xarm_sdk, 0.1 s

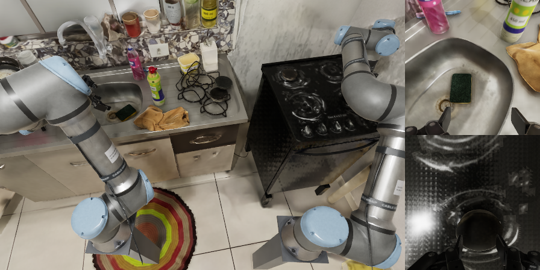R 686 -721 260, -29 -1 -96, 3 -100 0, 53. L 598 527 226, 40 -37 -84, -68 -73 0, 87. Camera -176 -10 1159, 54 3 -84, 4 -100 -2
right.set_servo_cartesian([685.6, -721.1, 260.4, 179.9, 17.1, 1.9])
right.set_gripper_position(512)
left.set_servo_cartesian([597.7, 527.0, 225.9, -179.7, -32.9, -43.3])
left.set_gripper_position(849)

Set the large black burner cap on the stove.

right.set_servo_cartesian([685.5, -721.1, 267.6, 180.0, 17.1, 2.0])
right.set_gripper_position(520)
left.set_servo_cartesian([597.8, 527.2, 225.9, -179.7, -32.9, -43.3])
left.set_gripper_position(846)
